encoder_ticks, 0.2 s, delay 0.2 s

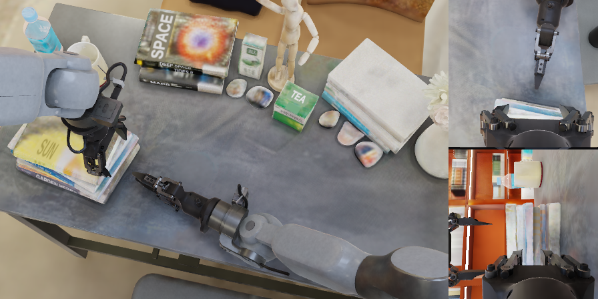R joints -14 70 -79 67 144 -3 -37, 420 228 67, 26 96 -8, -2 -8 -100, 32. L joints 120 53 -51 -99 -50 15 36, 432 265 143, 0 -11 -99, -100 9 -1, 86. Camera 118 -30 1077, 37 8 -92, 21 -98 0
1890,2847,1150,2812,3685,2010,1628,32,3413,2653,1467,923,1480,2222,2458,86

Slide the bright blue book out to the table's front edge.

1889,2861,1153,2798,3689,2009,1630,30,3429,2670,1468,927,1497,2220,2452,87
